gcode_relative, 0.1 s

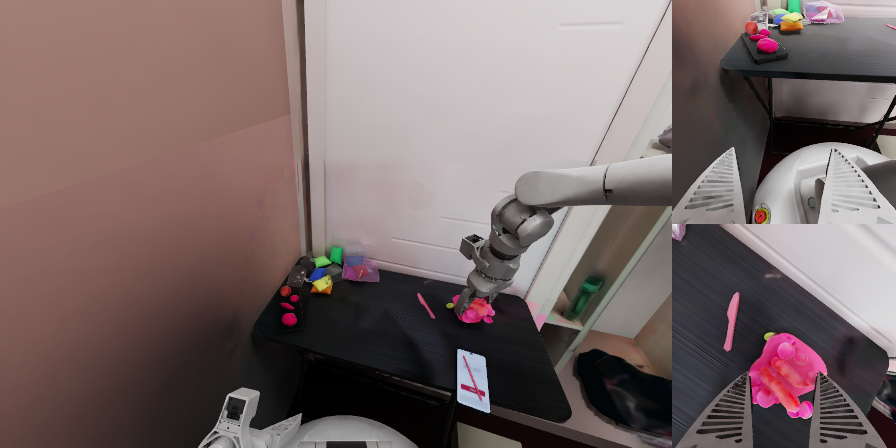R 413 -361 70, 24 -9 -97, 30 -94 17, 83. L 188 168 -22, 69 -15 -71, -21 -98 0, 119. Base. Camera -121 24 645, 86 0 -50, -1 -100 0

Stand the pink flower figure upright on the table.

T1 G91 G1 X-2.7 Y21.7 Z-3.1 A0.0 B0.7 C-0.6 S81.9
